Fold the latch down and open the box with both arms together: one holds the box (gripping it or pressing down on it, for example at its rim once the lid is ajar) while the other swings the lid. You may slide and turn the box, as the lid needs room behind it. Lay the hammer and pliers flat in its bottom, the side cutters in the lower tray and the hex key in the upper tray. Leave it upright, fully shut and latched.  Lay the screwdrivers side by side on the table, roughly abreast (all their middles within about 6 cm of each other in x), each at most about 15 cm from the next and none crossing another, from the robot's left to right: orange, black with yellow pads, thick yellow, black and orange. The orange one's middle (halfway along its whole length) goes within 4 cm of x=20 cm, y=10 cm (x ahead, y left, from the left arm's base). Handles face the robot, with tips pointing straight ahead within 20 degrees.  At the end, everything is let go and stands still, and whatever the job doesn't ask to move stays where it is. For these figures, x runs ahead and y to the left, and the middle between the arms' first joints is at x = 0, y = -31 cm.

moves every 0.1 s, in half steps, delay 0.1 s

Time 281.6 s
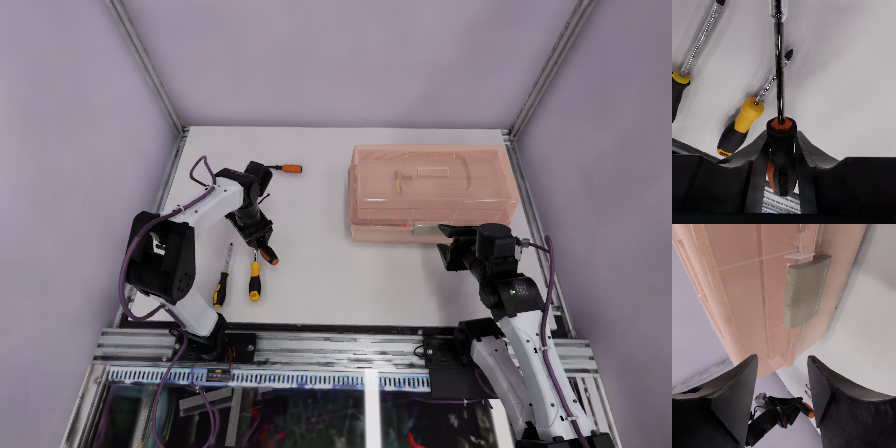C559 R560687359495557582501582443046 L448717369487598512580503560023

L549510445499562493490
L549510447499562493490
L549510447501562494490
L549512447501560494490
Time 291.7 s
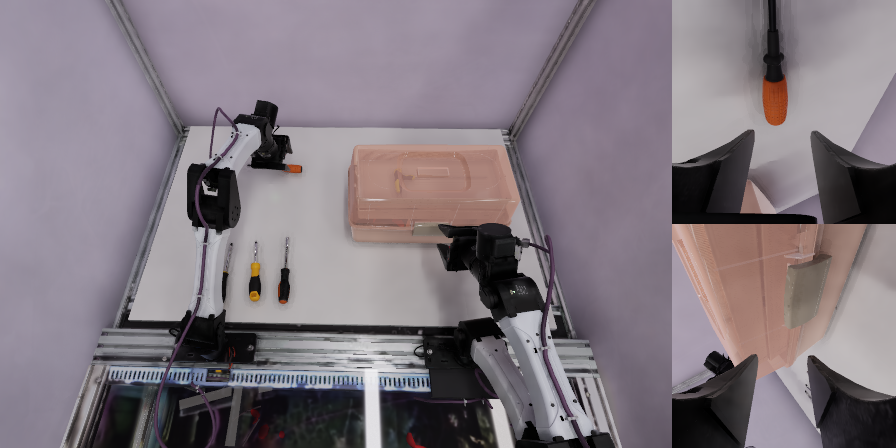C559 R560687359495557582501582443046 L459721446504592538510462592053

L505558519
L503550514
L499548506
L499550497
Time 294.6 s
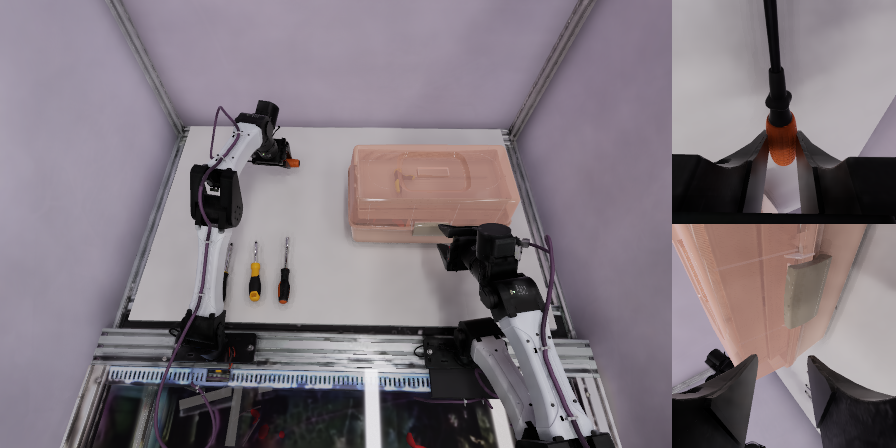C559 R560687359495557582501582443046 L459719445504593537511463592024

L502490501
L501520494
L498528495494500499490
L500526496
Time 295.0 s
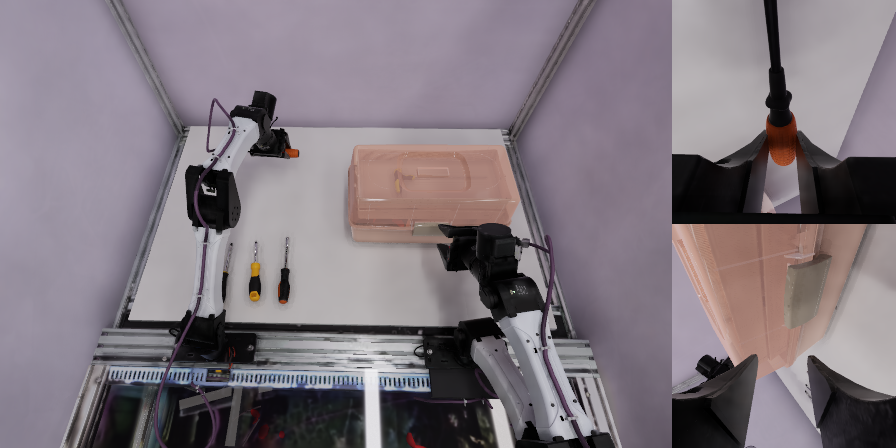C559 R560687359495557582501582443046 L459711447504591541511459590024

L500526496
L502526494
L502526496
L501522498
L501514503
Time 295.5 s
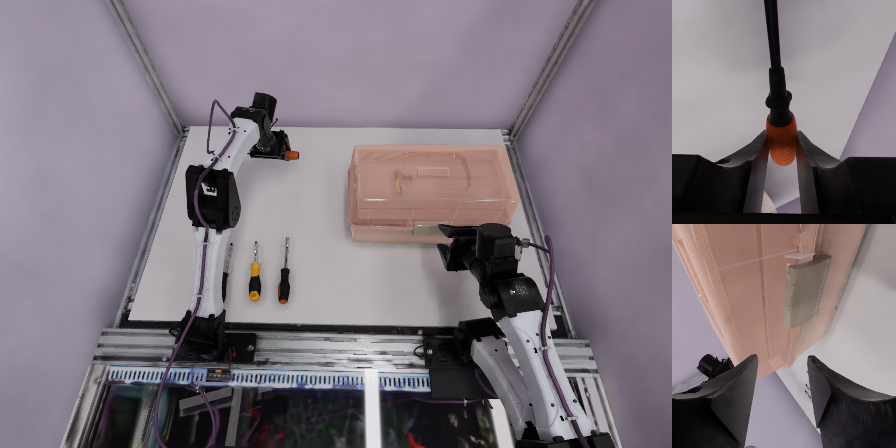C559 R560687359495557582501582443046 L459713446504592540511460591024

L501512503
L501512503
L501510503
L501506503
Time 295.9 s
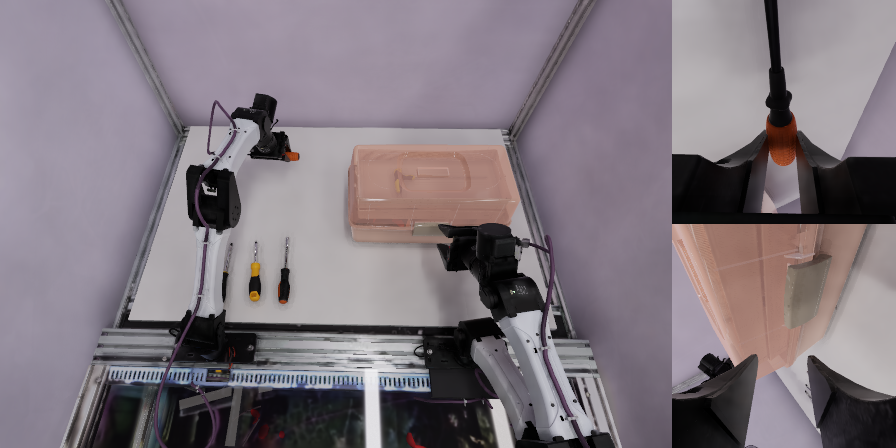C559 R560687359495557582501582443046 L459714446504592539511461591024

hold
hold
hold
L485500474498508506490
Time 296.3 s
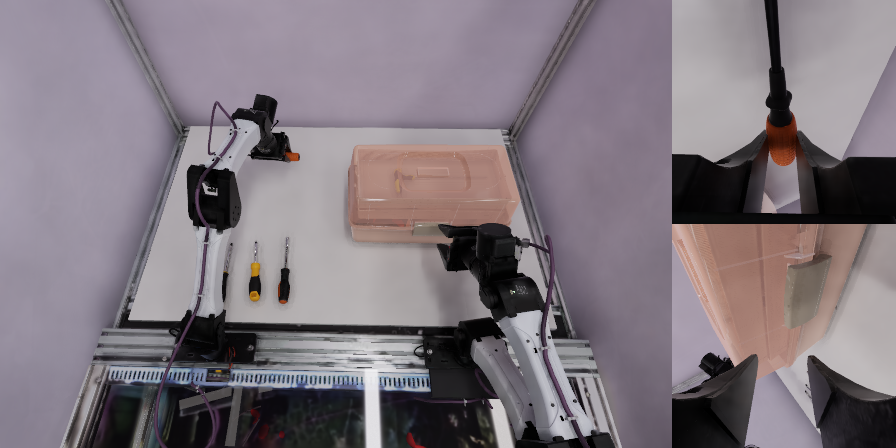C559 R560687359495557582501582443046 L459715446504592539511461591024

L468500447495518513490
L468496443495520513490
L461456444503526514490
L459424452512532512490
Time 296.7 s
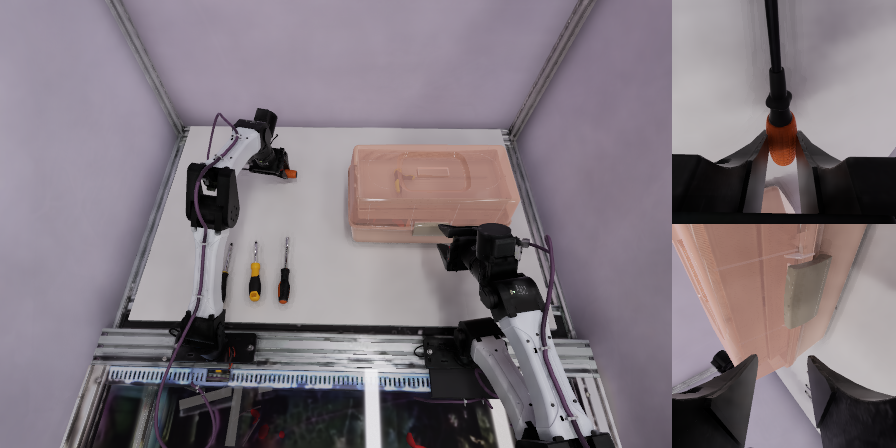C559 R560687359495557582501582443046 L455725436502596528519472594024

L454422444512534514490
L451434436509538515490
L450448433505538515490
L452460430502538516490
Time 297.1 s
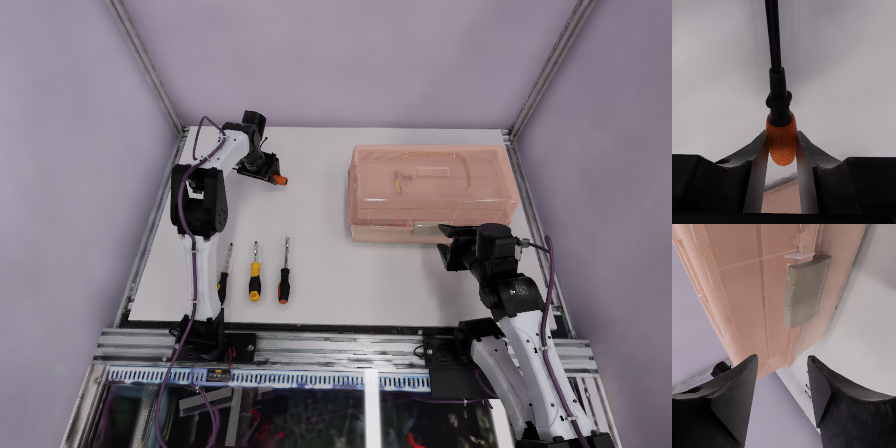C559 R560687359495557582501582443046 L449721427501596528533473591024

L452464428500540515490
L451462425500542515490
L452460428500542515490
L451460427501542513490
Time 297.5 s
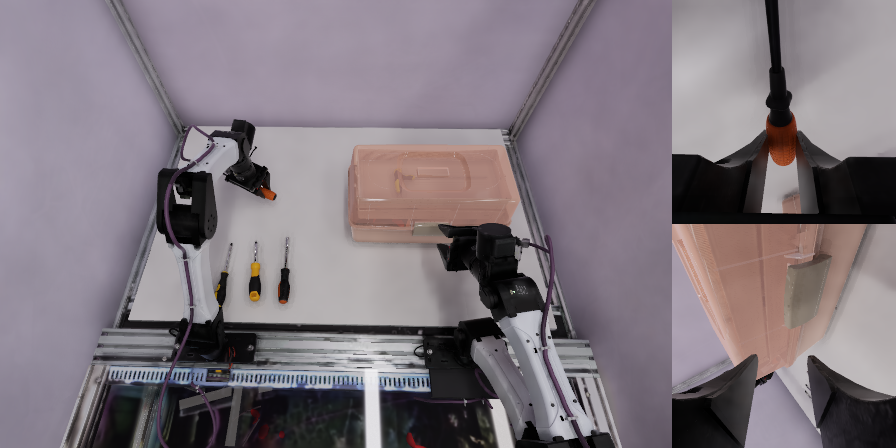C559 R560687359495557582501582443046 L443721415499597523549481585024

L450464424501542513490
L448470422499540513490
L448470422497542512490
L450470422497542512490
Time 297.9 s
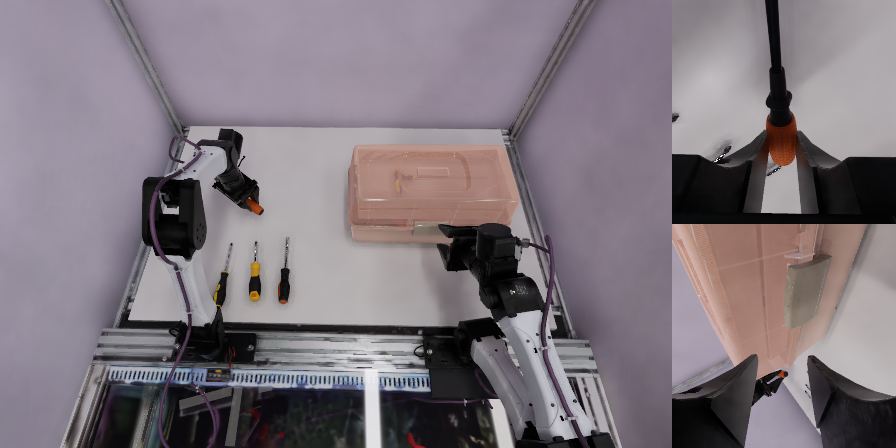C559 R560687359495557582501582443046 L435720403498598519564487575024

L450474422495542511490
L451476416494542508490
L449478415494544508490
L449478411492544508490
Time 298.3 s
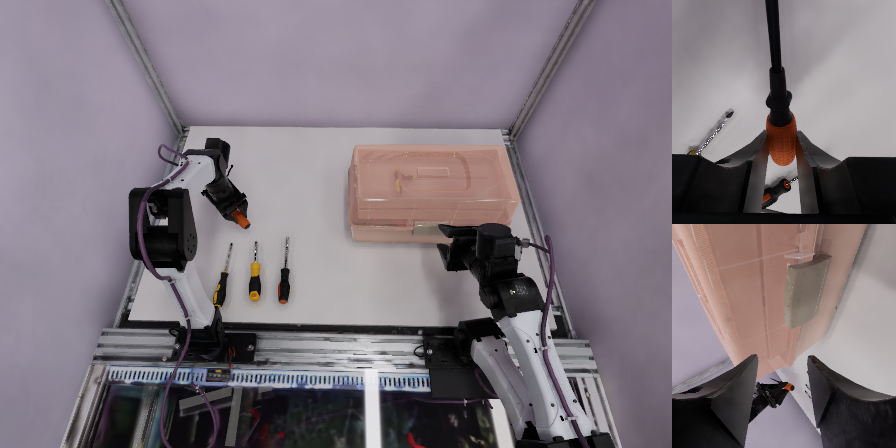C559 R560687359495557582501582443046 L428720391497599517577492563024

L451480410491544507490
L452480408491544505490
L453482406490544504490
L452484404488544503490
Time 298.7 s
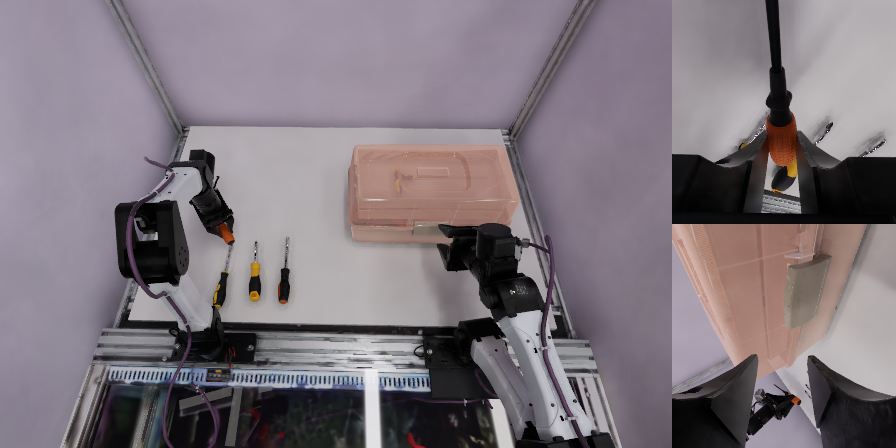C559 R560687359495557582501582443046 L420719379496599513587497549024

L454484404488546502490
L456488405487546501490
L457488401487546499490
L457488401487546499490
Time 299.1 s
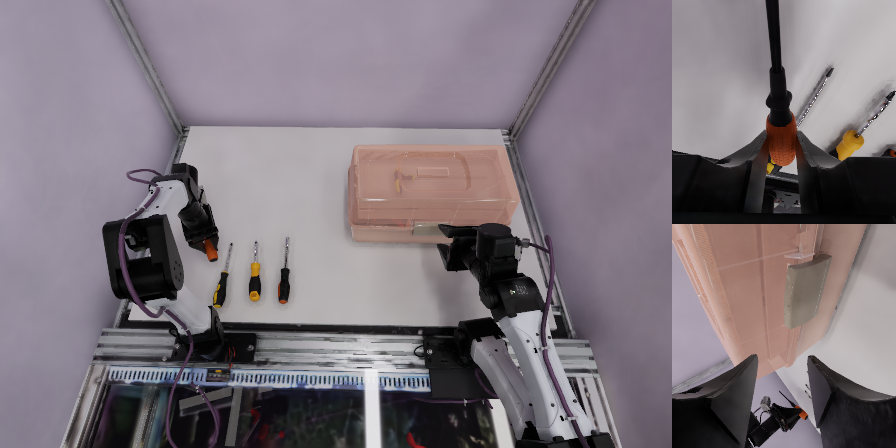C559 R560687359495557582501582443046 L412719367497600509594500533024

L457488401486548496490
L457494401486548496490
L458502404486548496490
L463508404487546495490
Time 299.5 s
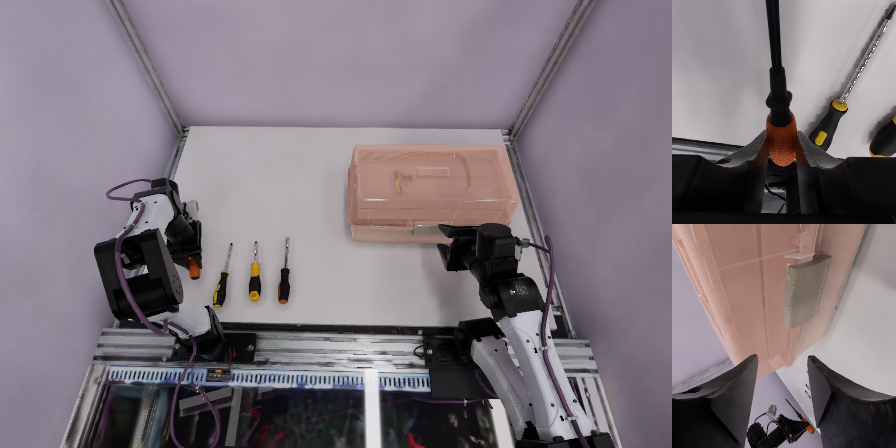C559 R560687359495557582501582443046 L404720354498600505599501516024

L478532430489538495490
L490552457493528495490
L502560481495520496490
L499558497501514498490
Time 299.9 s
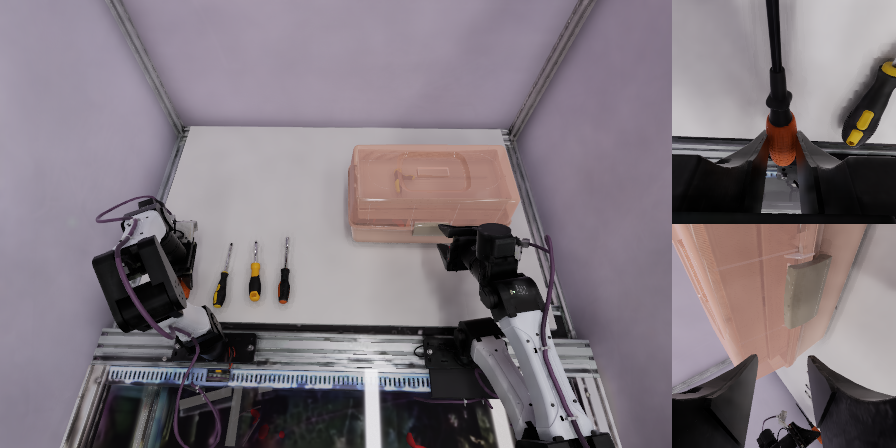C559 R560687359495557582501582443046 L400727342501600498600499501024

L498534506503508499490
L499516508504506500490
L499502506
hold
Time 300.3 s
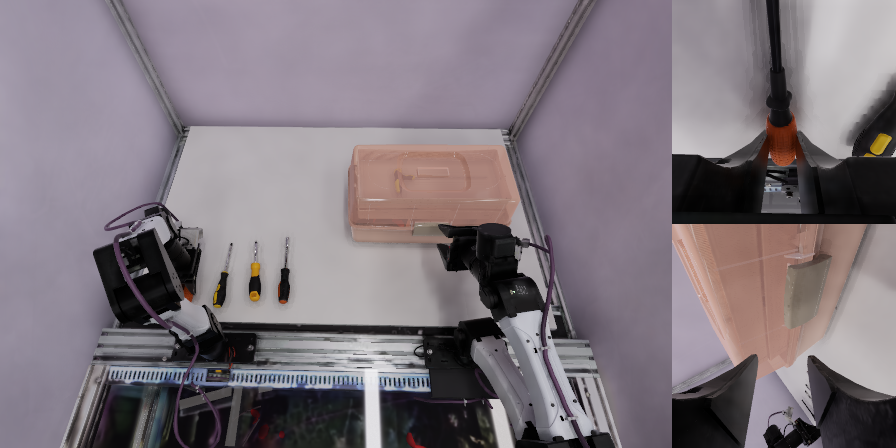C559 R560687359495557582501582443046 L400731343500600500600500499024

L506498496499502497518
L507498494497502497518
L507498494497502497517
L507498494
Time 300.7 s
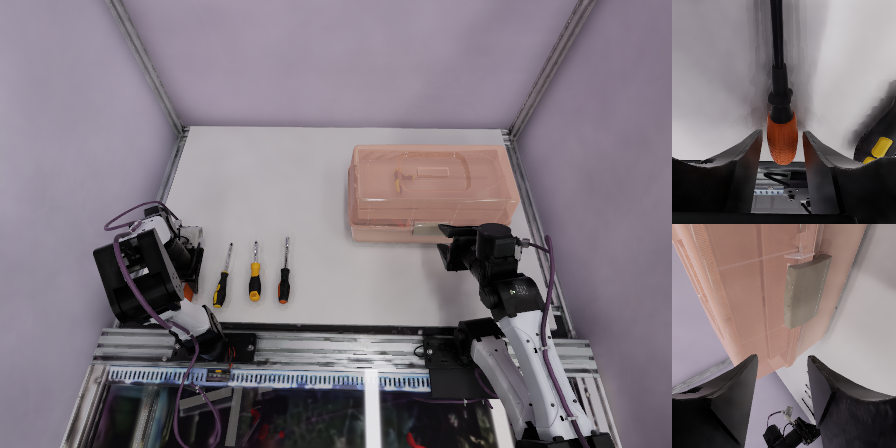C559 R560687359495557582501582443046 L399732344500600501600500498040

L505498493
L505498493
L504498495
L501474498
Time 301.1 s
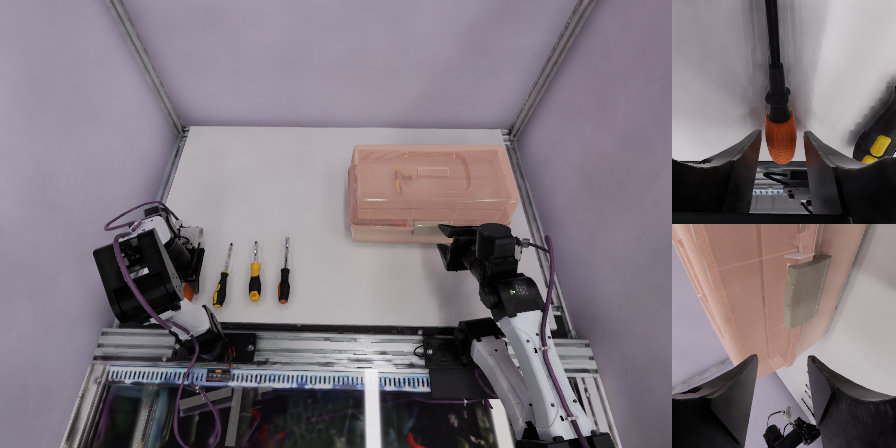C559 R560687359495557582501582443046 L400732343501600500600499498041

L500450500
L498422504502500501517
L495400513506500502517
L495420513506500502512
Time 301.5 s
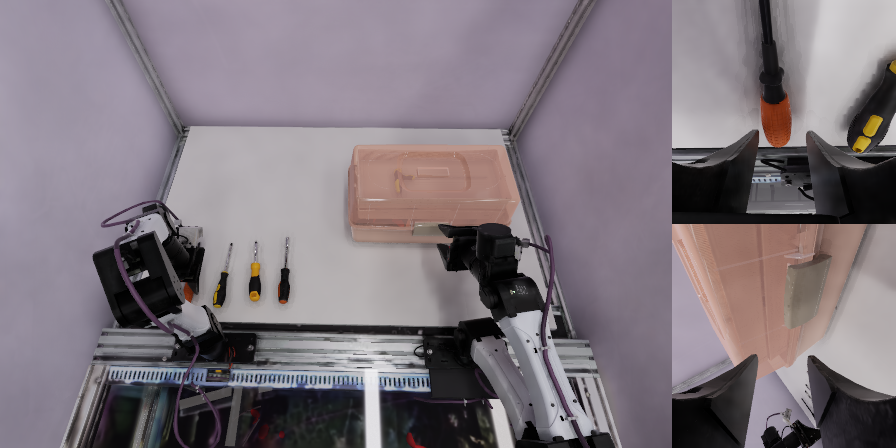C559 R560687359495557582501582443046 L400726342502600498600498497051

L499450502
L501480494
L499488497
L496490505
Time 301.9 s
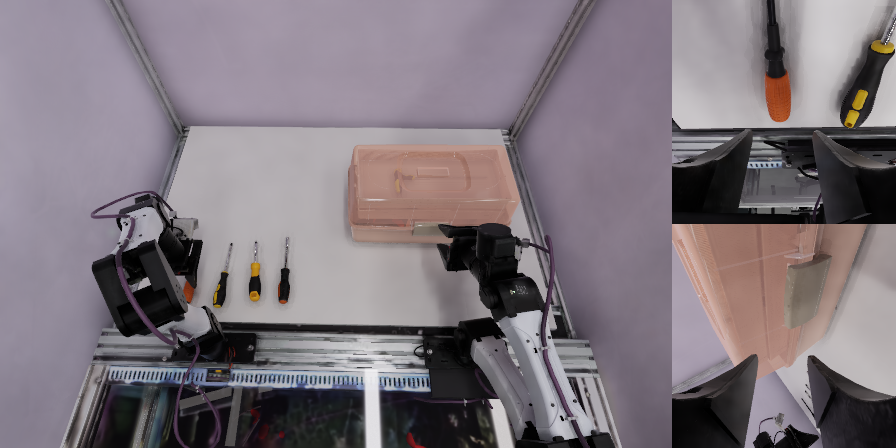C559 R560687359495557582501582443046 L401719342502600499600498497057

L494490508
L493490510505498504500
L493490510505498504500
L494492508
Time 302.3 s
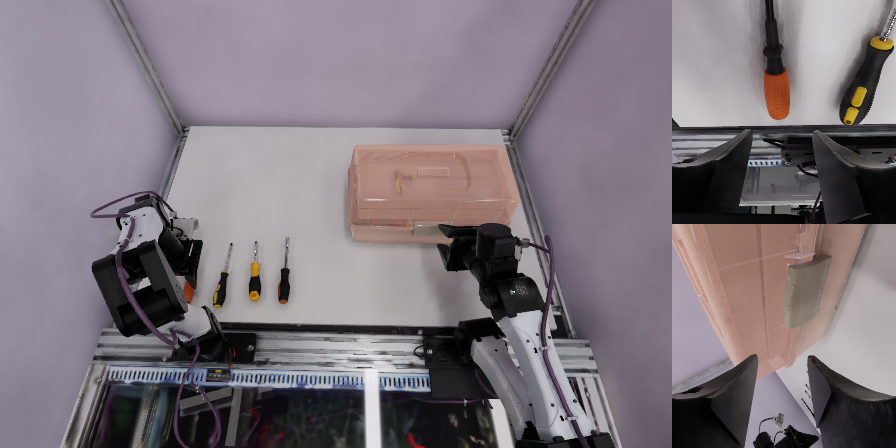C559 R560687359495557582501582443046 L401719342502600498600498497057

L496496505
L497498503
hold
hold
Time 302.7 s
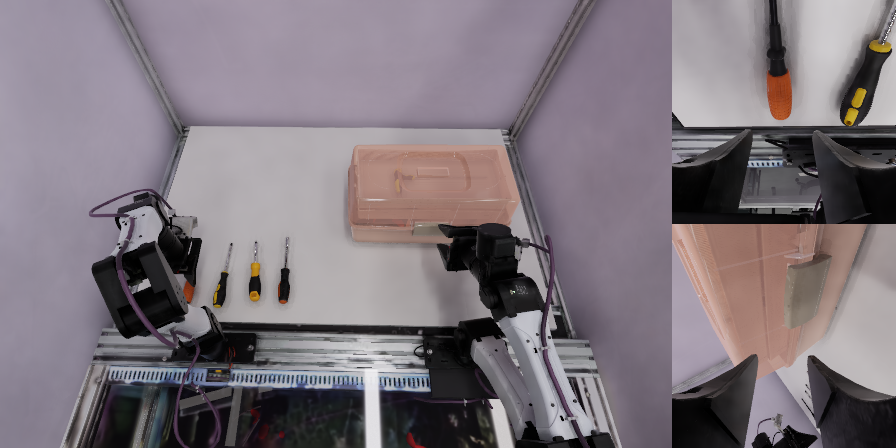C559 R560687359495557582501582443046 L400718343502600500600498497057

L497468501507500505505
L497436501514500508505
L497396501521500513511
L499372497523500516507
L502382490518500514510
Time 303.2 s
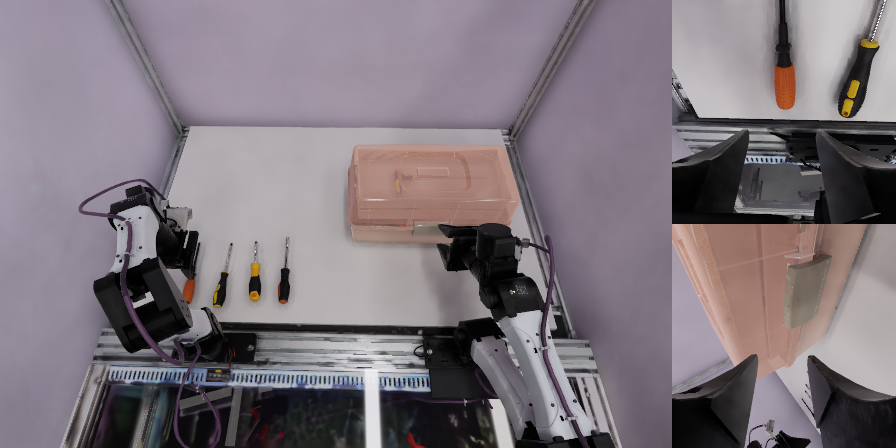C559 R560687359495557582501582443046 L399705345495599513600505497068

L504398484511498511505
L506446481
L505480483494498499500
L504504484490500498500
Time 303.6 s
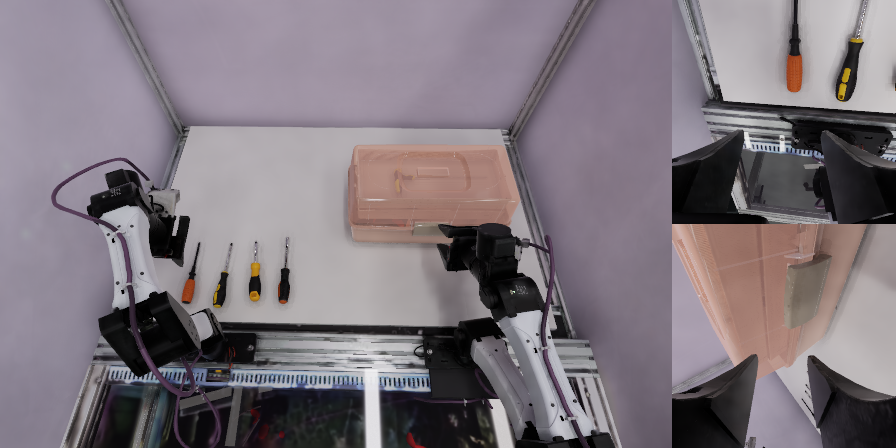C559 R560687359495557582501582443046 L400691345491597521599510498073

L502508490492500499500
L500506496
L498506499
L498506499
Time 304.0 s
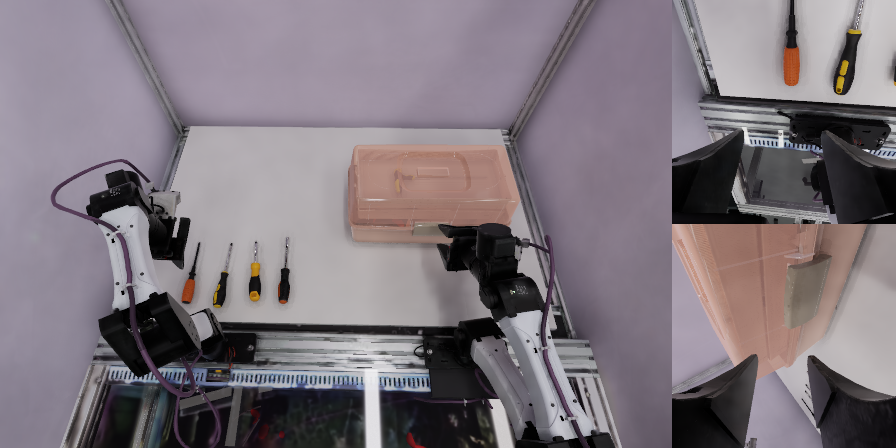C559 R560687359495557582501582443046 L400691343491598519600509498073

L497506501
L499504502
hold
hold
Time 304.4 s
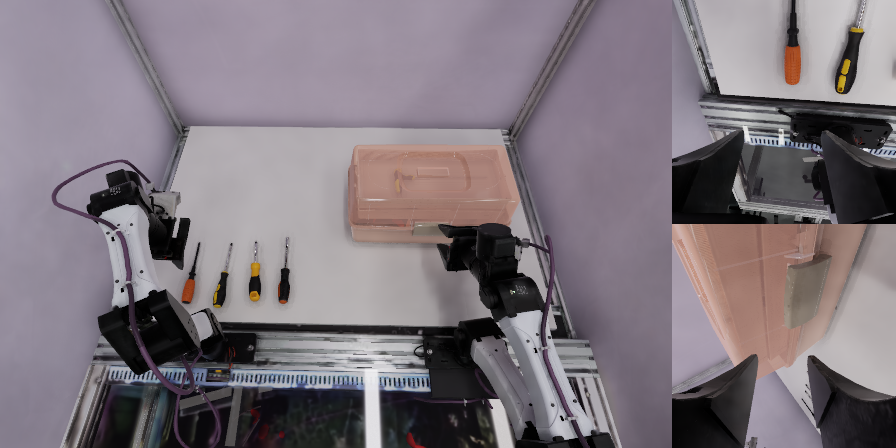C559 R560687359495557582501582443046 L400692343491598517600509498073

hold
hold
hold
hold
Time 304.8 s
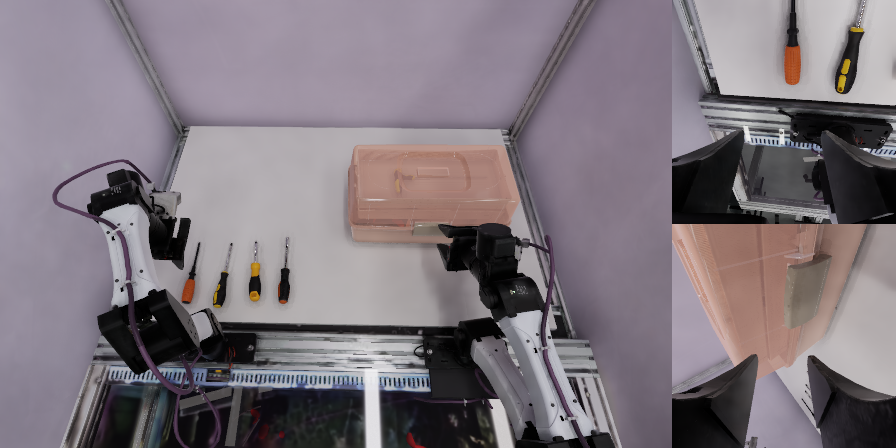C559 R560687359495557582501582443046 L400692343491598517600509498073

hold
hold
hold
hold
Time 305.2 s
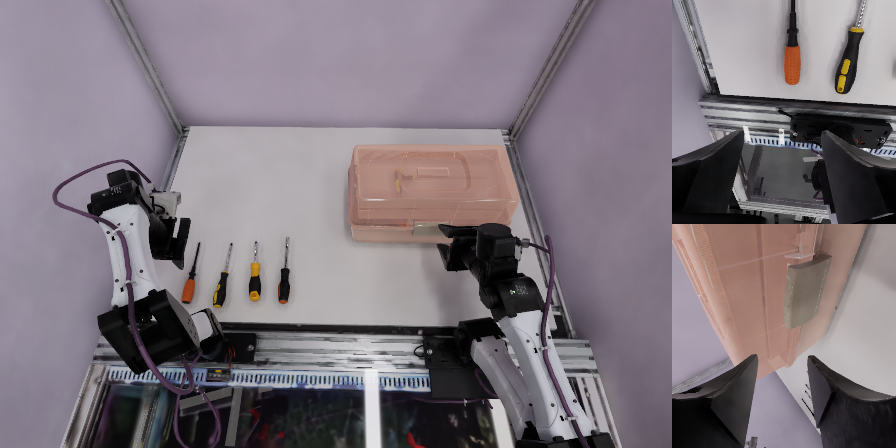C559 R560687359495557582501582443046 L400692343491598517600509498073

hold
hold
hold
hold
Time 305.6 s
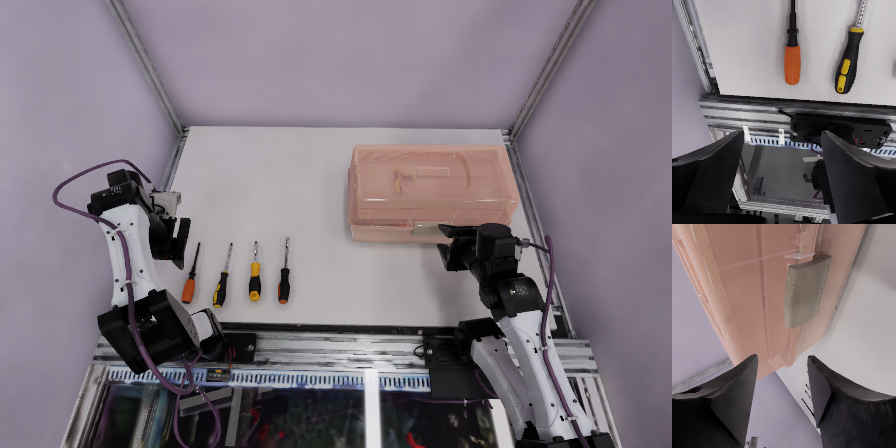C559 R560687359495557582501582443046 L400692343491598517600509498073

done
